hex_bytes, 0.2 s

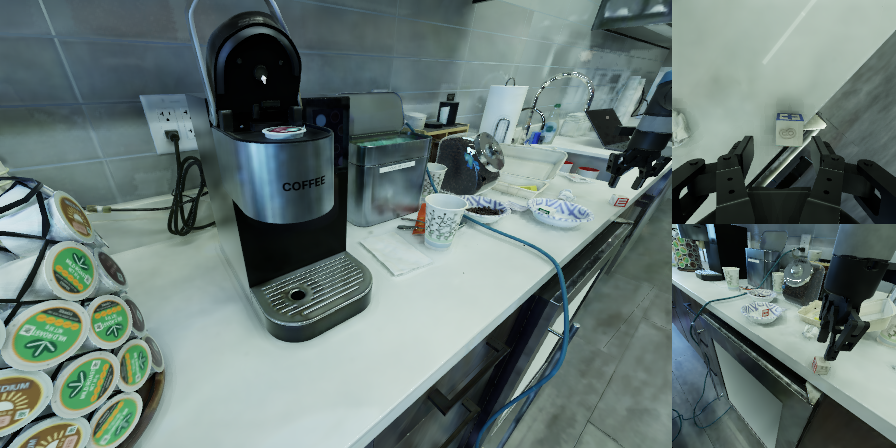R 887 281 782, 0 100 0, 97 0 -24, 50. Camera 353, 0 48 88, 100 0 0

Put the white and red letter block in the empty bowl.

7FB7FC800800800800681
